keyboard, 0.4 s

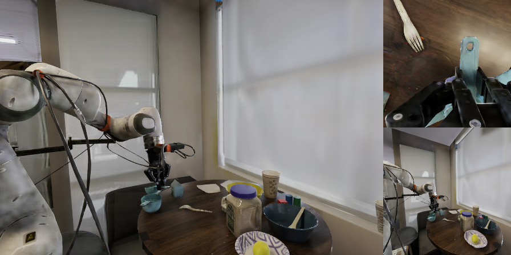R -137 305 784, 15 98 -15, -63 -2 -77, 21. Camera 427, 0 7 100, 100 2 0

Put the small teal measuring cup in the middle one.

> x21
